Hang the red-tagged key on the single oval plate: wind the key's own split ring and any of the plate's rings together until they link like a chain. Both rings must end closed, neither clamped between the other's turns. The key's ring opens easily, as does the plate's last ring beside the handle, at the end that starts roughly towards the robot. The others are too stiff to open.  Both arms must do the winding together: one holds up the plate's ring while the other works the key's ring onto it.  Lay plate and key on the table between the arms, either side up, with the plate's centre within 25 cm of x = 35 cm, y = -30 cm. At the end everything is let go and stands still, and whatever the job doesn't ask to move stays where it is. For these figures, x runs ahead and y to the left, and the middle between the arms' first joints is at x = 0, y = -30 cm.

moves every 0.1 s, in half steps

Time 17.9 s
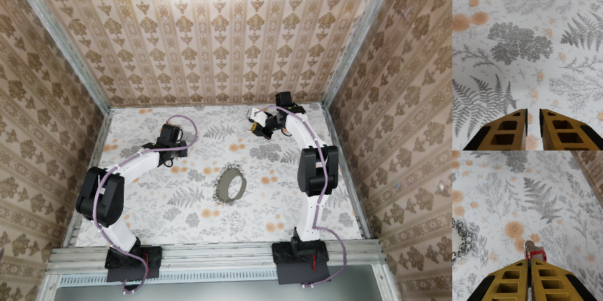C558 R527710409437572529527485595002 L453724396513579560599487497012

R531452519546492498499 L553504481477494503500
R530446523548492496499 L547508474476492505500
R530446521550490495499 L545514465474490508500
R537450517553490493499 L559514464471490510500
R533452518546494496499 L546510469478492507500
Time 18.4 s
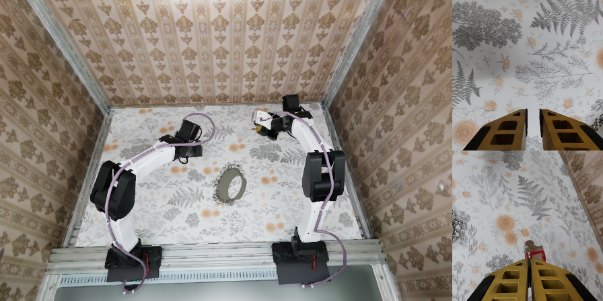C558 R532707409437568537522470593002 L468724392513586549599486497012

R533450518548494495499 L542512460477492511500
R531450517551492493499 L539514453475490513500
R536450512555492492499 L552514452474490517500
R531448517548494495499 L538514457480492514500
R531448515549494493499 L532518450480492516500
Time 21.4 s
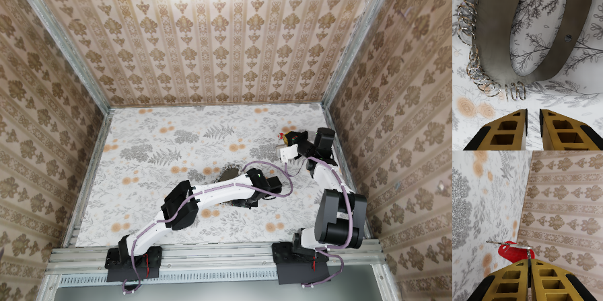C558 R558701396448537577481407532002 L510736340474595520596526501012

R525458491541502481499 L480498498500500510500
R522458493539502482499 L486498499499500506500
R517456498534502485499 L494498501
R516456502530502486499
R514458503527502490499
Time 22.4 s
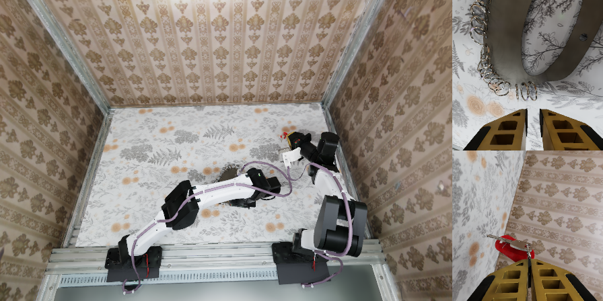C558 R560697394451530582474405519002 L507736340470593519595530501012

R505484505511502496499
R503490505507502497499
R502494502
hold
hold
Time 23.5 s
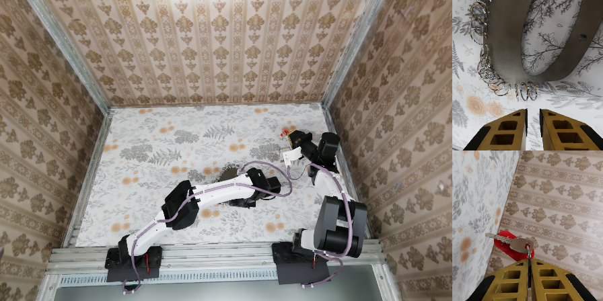C558 R561695395452526584473405514002 L507736340470594519595530501012

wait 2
L502510500496498499500
L503516503494498501500
L503520505492496500500
L501520504491496502500
L498516502491498502500
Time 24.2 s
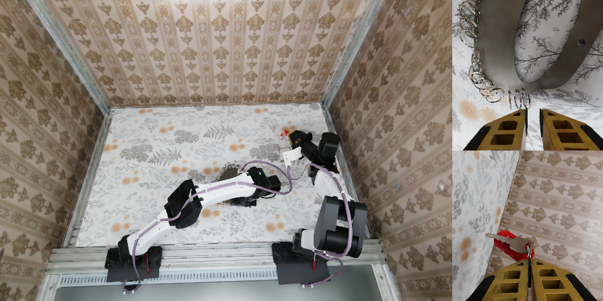C558 R561695395452527584472405514002 L508739341470594517595530502012

L498514500489498504500
L495512497489498504500
L493506494491498504500
L488502491493500505500
L488498491495500505500
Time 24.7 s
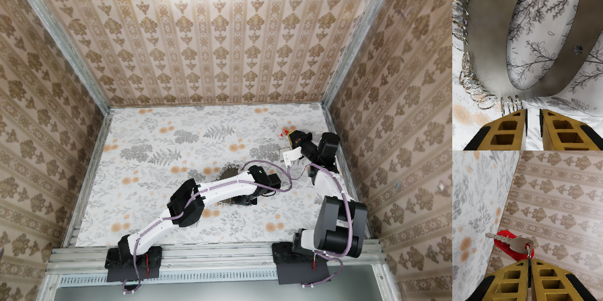C558 R561695395452526584472405514002 L509741342470594514595530502012

L490498492495500503500
L490498492495500503500
L490498492
L491498494
L491498496
L493498496
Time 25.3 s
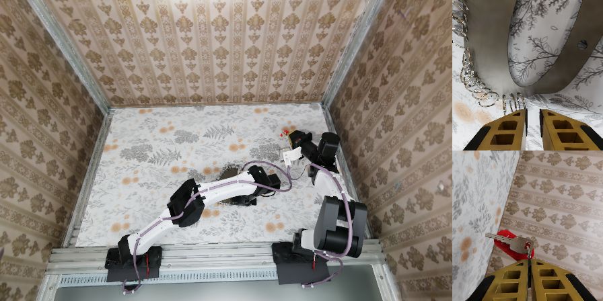C558 R561695395452527584473405515002 L508741341469594512595531502012

L494498499
L498494500
L502492500
L502492500
L502492500
L502492502
L502492502
L502492500
L502494500
L502494500
L502494500
L504492501
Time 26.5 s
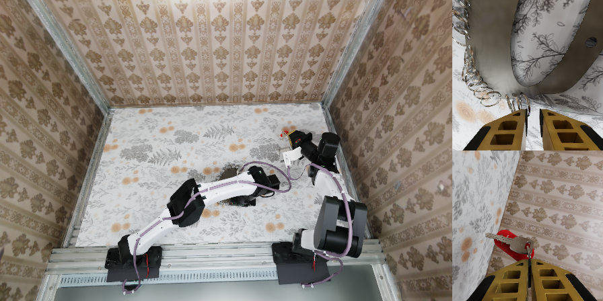C558 R561696395452527584473405515002 L508742341468594512595532501012

L504494501
L504496501
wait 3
L500502502
L497502503
L495504503
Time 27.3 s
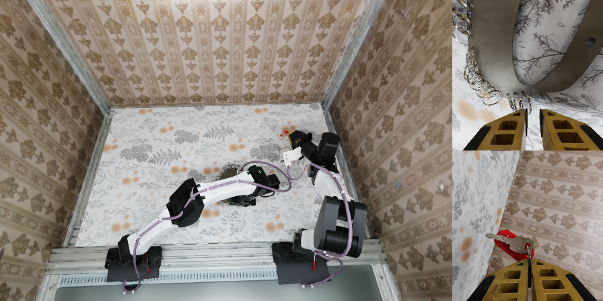C558 R561696395452527584473405515002 L507741341468594512595532501012

L495506505
L496508507
L498510510
L502510511
L506508510
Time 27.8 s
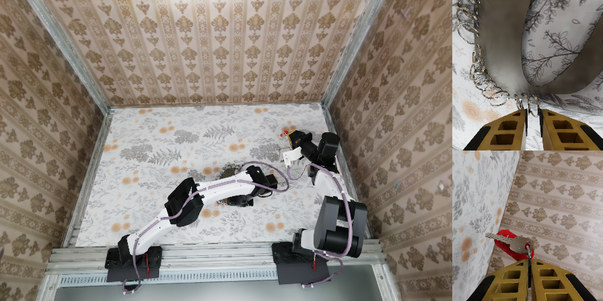C558 R561696395452527584473405515002 L505742341467594511594533502012

L508506508
L508506508
L508504508
L508504508
L506504508
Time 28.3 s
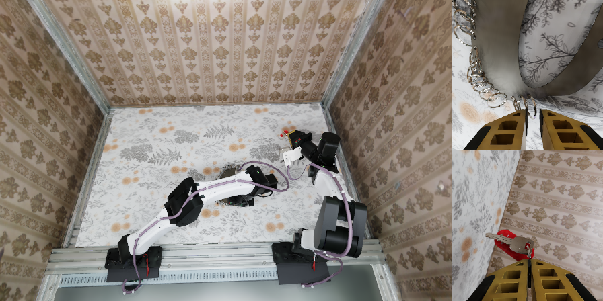C558 R561696395452527584473405515002 L506742341468594511595532502012

L505504505
L502502502
hold
hold
hold
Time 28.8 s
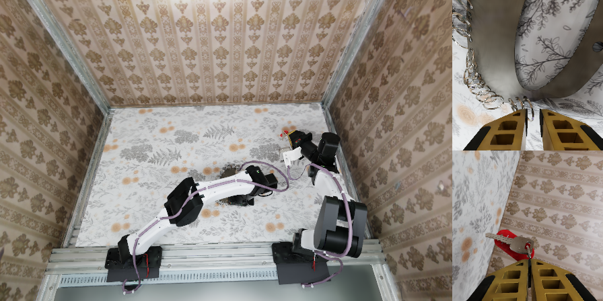C558 R561696395452527584473405515002 L506742342469594512595531502012

hold
hold
L498500502500500502489
L496500501500500502489
L492500500
L490498500
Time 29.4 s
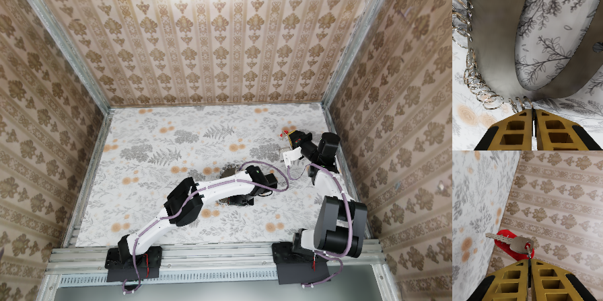C558 R561696395452527584473405515002 L506742341469594512595531501002

L492500500
hold
hold
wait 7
L501496504501498486499
L503494507500494471499
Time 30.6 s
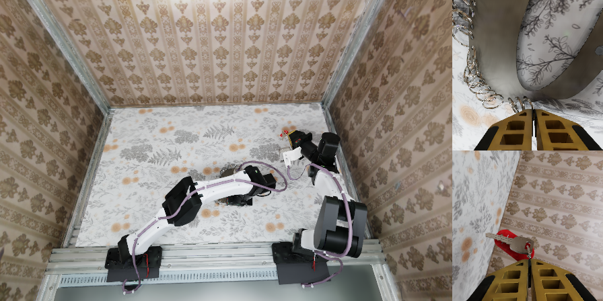C558 R561696395452527584473405515002 L504742341470595512595530502002

L502492509501496457499
L513490513502496447499
L522486513505504444499
L530484513507510440499
L536472514510516445499
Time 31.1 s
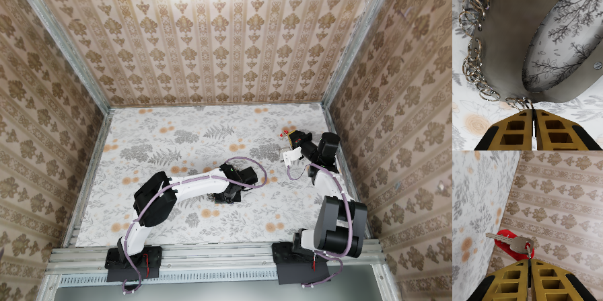C558 R561696395452527584473405515002 L498739343493599514600506504002

L541460517513522450499
L545448527519528461499
L540446530523532472499
L529450533528534486499
L516456536531536497499
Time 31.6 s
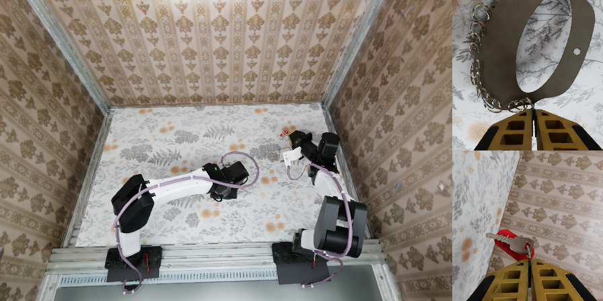C558 R561696395452527584473405515002 L500729346513596524599490487002

L505458540536536504499
L502456544537538508499
L503448542538538506499
L508442539536540504499
L507436530534540495499
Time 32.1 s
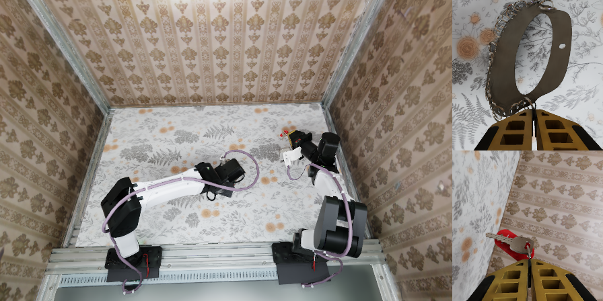C558 R561696395452527584473405515002 L498722350514592536594499466002

L511434525531540491499
L512432519528538484499
L516432518529538480499
L518434512528540476499
L521436507527542471499
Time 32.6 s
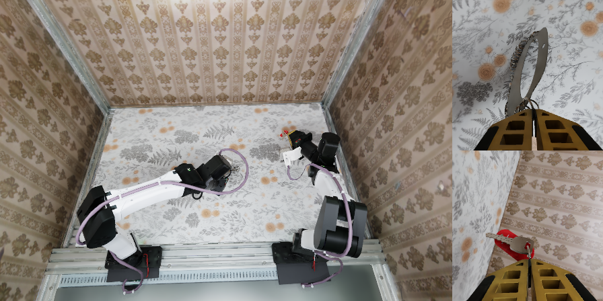C558 R561696395452527584473405515002 L493711352528584546584502445002

L526436502525542469499
L531436501526542467499
L535440500528542465499
L537444500528542465499
L539448501526542465499
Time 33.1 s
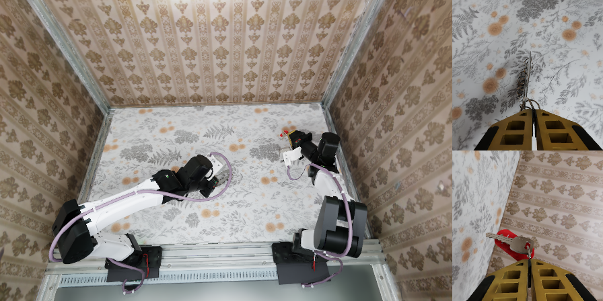C558 R561696395452527584473405515002 L489705351545575548571502430002

L543448499526544465499
L548450498524544464499
L551450493522546464499
L552448489521544462499
L553446485519544461499
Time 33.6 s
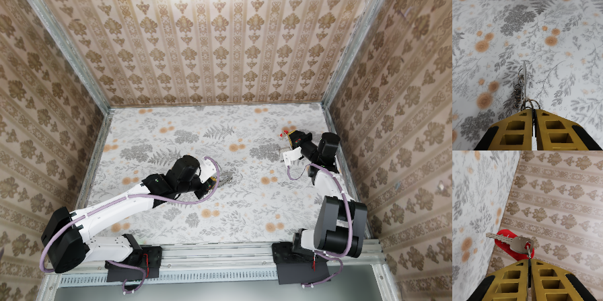C558 R561696395452527584473405515002 L489705349560568543558500419002

R491490496513494499499 L551442481517544461499
R482478490527488498499 L551440481515544460499
R471468481540480497499 L548440478515544460499
R462452477548476495499 L545440475515542462499
R456440469553472493499 L541440472515542462499
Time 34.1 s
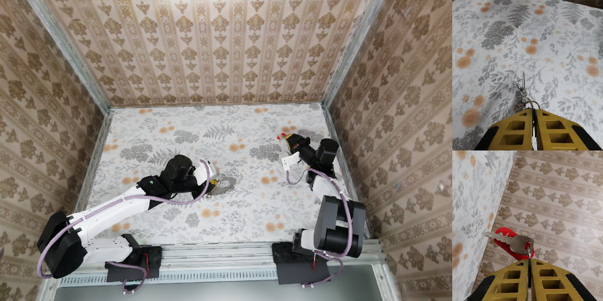C558 R558696391446517583472404502002 L491703345575559531541495409002

R449436462555470492499 L540438470515542462499
R440438449555468492499 L537438471515540462499
R431438441553464491499 L535438471513540462499
R429444435549462493499 L533438471513540462499
R429448433545460492499 L529438470515540462499
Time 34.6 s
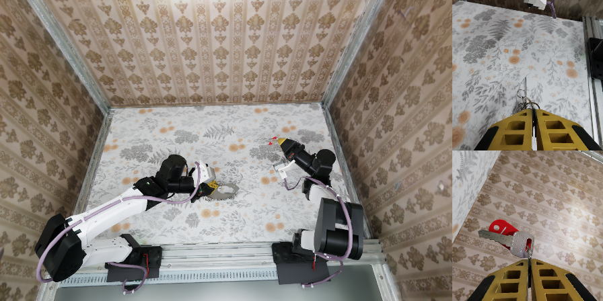C558 R548689382432499573471408472002 L492701341585550518526491404002

R428458430537460492499 L526438467514540464499
R426466428528458494499 L524438464514538464499
R426472428520456494499 L522438466514538464499
R428480430513456497499 L520442466514538466499
R429486431507458497499 L516442467514538466499
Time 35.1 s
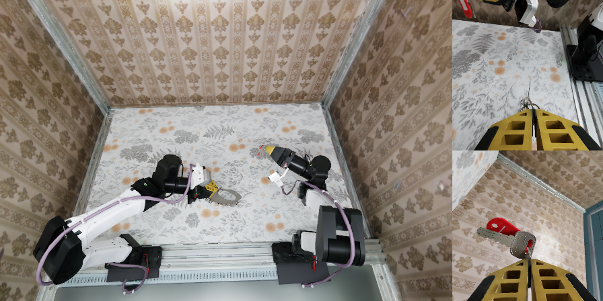C558 R534684369414493551479414453002 L493698337591541506512490401002

R429490431502458500499 L514444464514538466499
R434492430498460500499 L510446463514536466499
R438494431496460501499 L508446463513536468499
R441498427492460500499 L506446462513536468499
R443502428486460499499 L506446464513536468499
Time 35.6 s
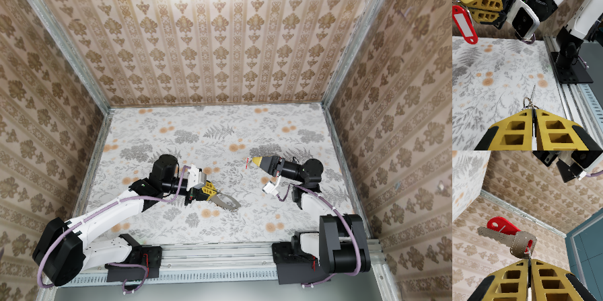C558 R521681356404493526492415448002 L492696332595532495499490401002

R445502424484460498499 L502450464513536470499
R449506425480460498499 L500452463513536470499
R466512451478474497499 L503456470512530474499
R473518457476476497499 L501458469512530476499
R475518457474478496499 L500460471512528476499
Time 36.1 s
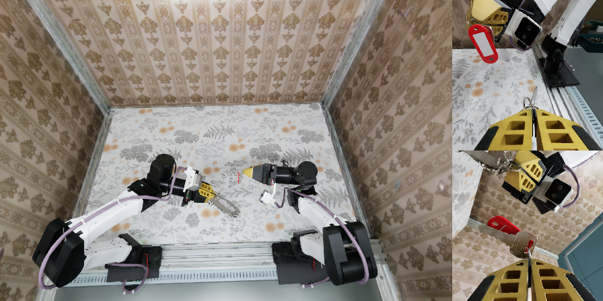C558 R513680343400494505503413451002 L491693329596524486488491401002

R473518455474476496499 L500462473512528476499
R481514467478482497499 L501464476511524480499
R485514474479486495499 L501466478511522480499
R487514477480488496499 L501468478510522482499
R485514474480488496499 L500468480510520482499
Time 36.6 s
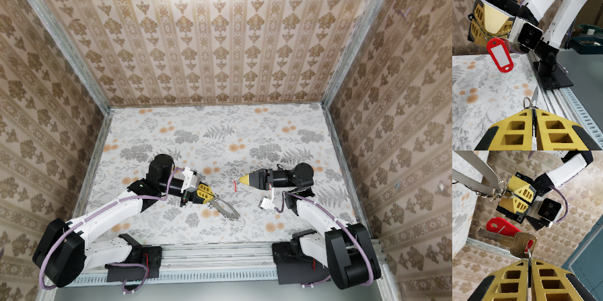C558 R510680337400495494507410458002 L490692327596521481482492402002

R486514478482490496499 L500468480510520482499
R488516481480490496499 L500470482510520482499
R489516483480490496499 L500470482510520484499
R489516483481490494499 L500470482510520484499
R489514485483492494499 L500472482508518483499
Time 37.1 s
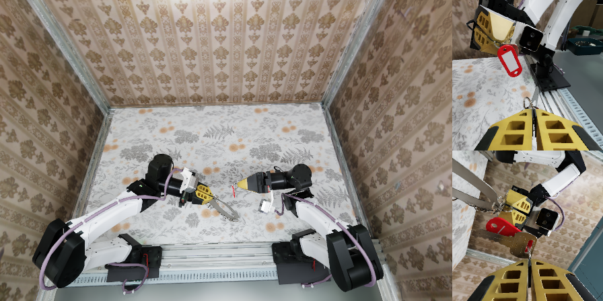C558 R509681333401496488508408462002 L490691326596519479480493402002

R490512490486494497499 L502472484507518485499
R493510496490498498499 L501474486507516485499
R496510501490500498499 L503474486507516487499
R496510501492500498499 L503474488507514487499
R496512501492500498499 L503478488507512489499
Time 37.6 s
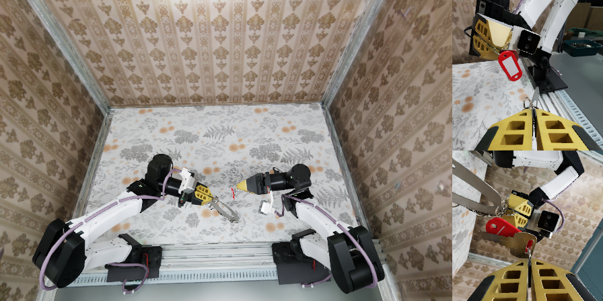C558 R508681332401497486508407465002 L489690325596516475476496403002

R496510501492500498499 L502482492506510491499
R496510501492500498499 L503488497503506495499
R497508503492500498499 L502494498
R497508505494502499499 L503498503
R499506506 L503500503
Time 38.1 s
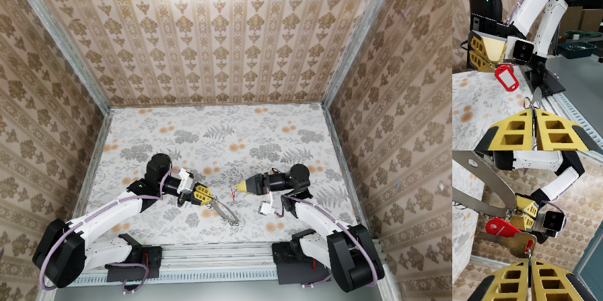C558 R508682331401497485508406467002 L489688324595513472472499404002

R499502504 L503502505
R499502504 L503502505
hold
hold
hold
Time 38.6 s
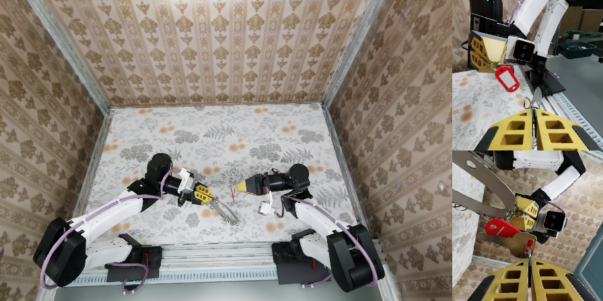C558 R508683332401497486507405468002 L490688324595513472472499404002

hold
hold
hold
hold
hold
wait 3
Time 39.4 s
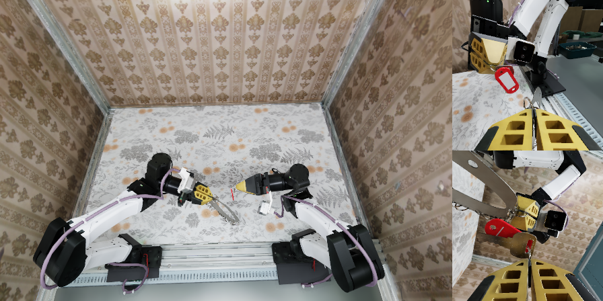C558 R508683332401497486507406468002 L490688324595513472472499404002

hold
hold
hold
hold
hold
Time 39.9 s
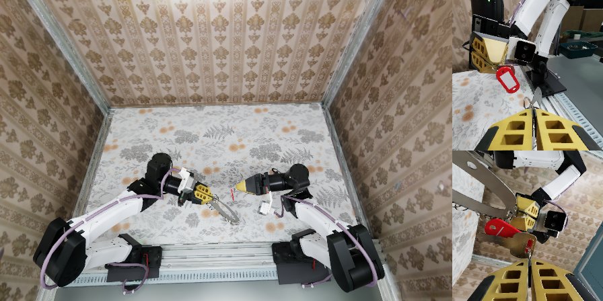C558 R508683332401497486507406468002 L490688324595513473473499404002

hold
hold
hold
hold
hold
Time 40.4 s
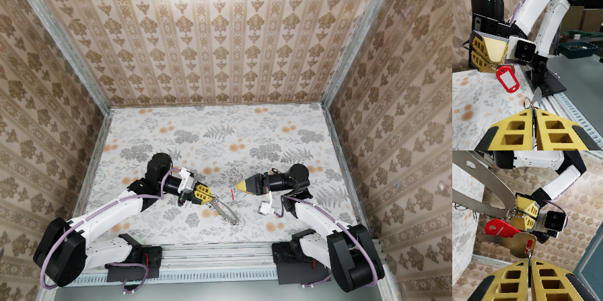C558 R508683332401497486507406468002 L490688324595513473473499404002

hold
hold
hold
hold
hold
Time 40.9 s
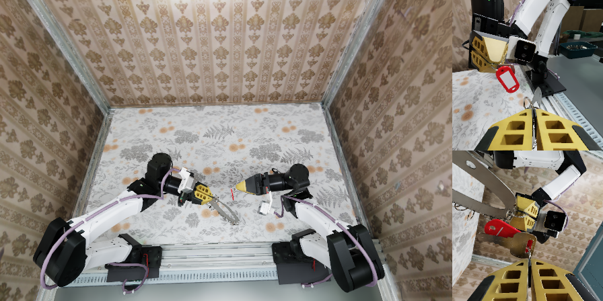C558 R508683332401497486507406468002 L490688324595513473473499404002

hold
hold
hold
hold
hold
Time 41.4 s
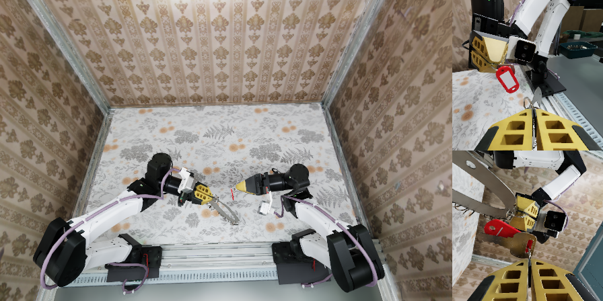C558 R508683332401497486507406468002 L490688324595513473473499404002

hold
hold
hold
hold
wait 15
R493498484500492500499 L501498488498506500499
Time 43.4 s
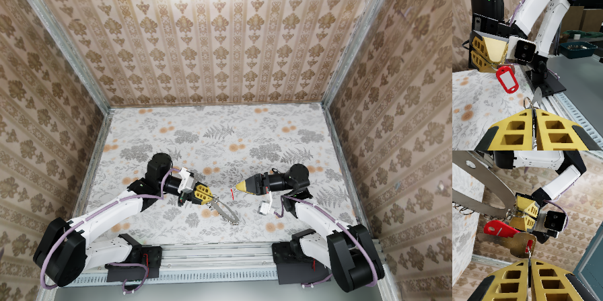C558 R508683332401497486507406468002 L490688324595513473473499404002

R484498470500486500499 L503496476498510500499
R479496458498480500499 L506494466496512499499
R480496454498480500499 L505492458497516497499
R482494453498480500499 L504488456497518497499
R484494451498480500499 L502488455497518497499
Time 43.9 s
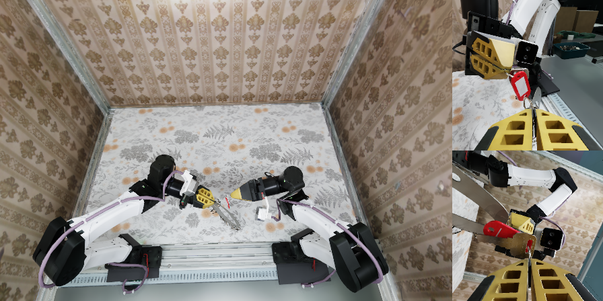C558 R503682323404497473512406468002 L491688320594513467468496405002

R486494452498480500499 L499486451497518497499
R486496452496480499499 L497484448497520495499
R488496452496480499499 L495482448497520495499
R491496451496480499499 L493482447497520495499
R493494451496480499499 L493484449497520495499
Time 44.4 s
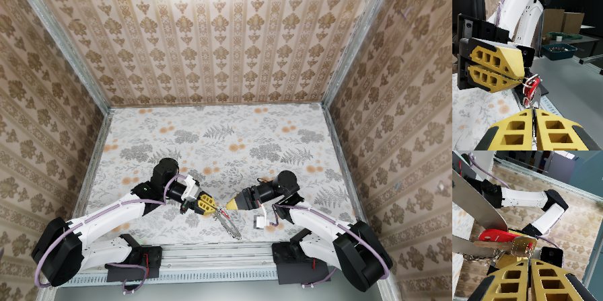C558 R500682314408497460516405472002 L493687314591512459460494409002

R495492452498482500499 L491484449495520495499
R496490454500482500499 L491486451495520497499
R498492456500482500499 L488486452497518495499
R498496463497484497499 L488488454497518495499
R499498467497486497499 L487490456497516495499
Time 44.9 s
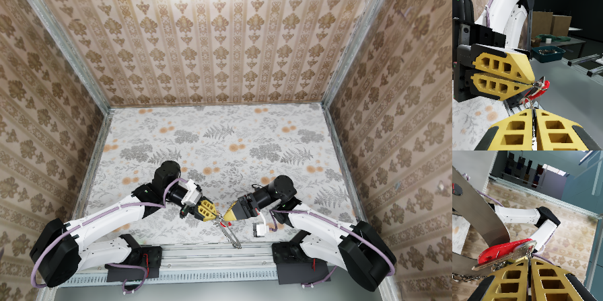C558 R499681306413496450520406472002 L493685309588511453453493412002

R501498478497490497499 L488494464497514497499
R501498478497490497499 L487494466498512498499
R501498478497490497499 L487496468498512498499
R502498480497490497499 L487496468498512498499
R502498480497492497499 L487496468498512498499
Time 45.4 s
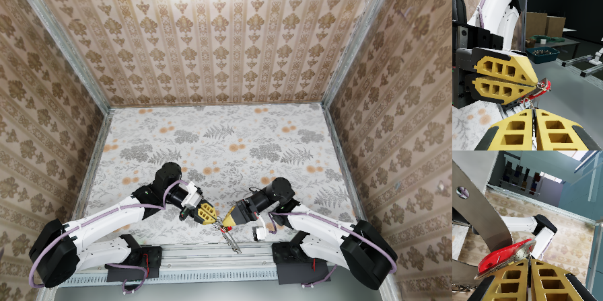C558 R498681301417496445522406474002 L493685305585510449450491414002

R504496480497492497499 L487496468499512496499
R504498480497492497499 L486496470499512496499
R503498488497494497499 L486496470499512496499
R503500495495496495499 L486496470499512496499
R503500497497498497499 L486496470499512496499
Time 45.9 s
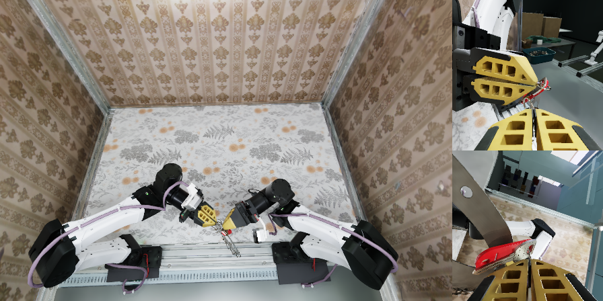C558 R498681299418496443523406474002 L493684303584510446447491416002

R503500497497498497499 L485498474499510496499
R503500497 L486498478501508496499
R503500497 L486498480501508496499
R503500497 L486500480501508496499
L488500481501508496499
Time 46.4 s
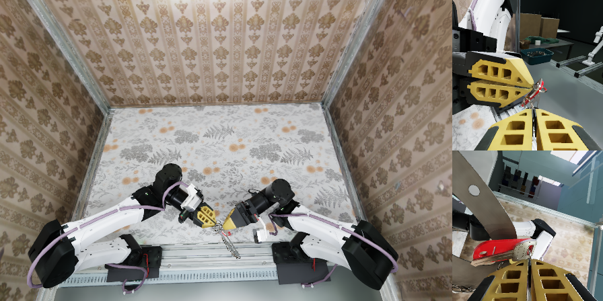C558 R498681299418496443522405476002 L493684302583509445446491416002

L489502483500506498499
L492504488
L495504493
L498506498
L500506500
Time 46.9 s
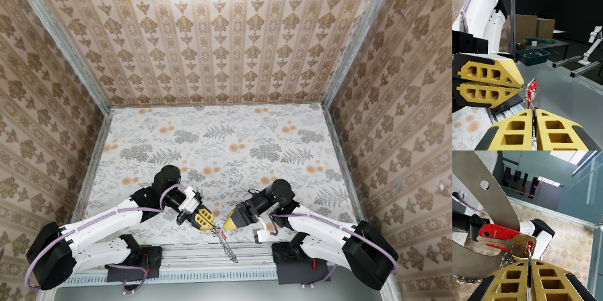C558 R498681298419496442521405476002 L491683300582508443444492418002

hold
hold
hold
hold
hold
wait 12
